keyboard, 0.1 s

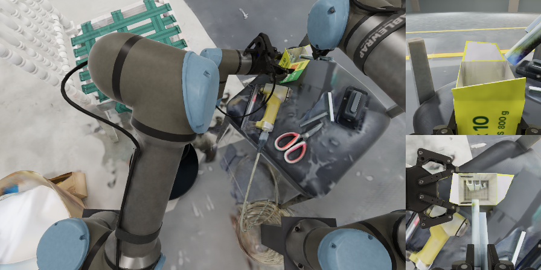R 317 542 426, -1 100 7, 98 -1 22, 17. L 284 683 494, 92 34 21, 22 0 -98, 54. Camera 759, -2 95 33, 100 2 0

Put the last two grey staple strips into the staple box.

R> a1 r1 w5 k2 l1 x16 L> x40
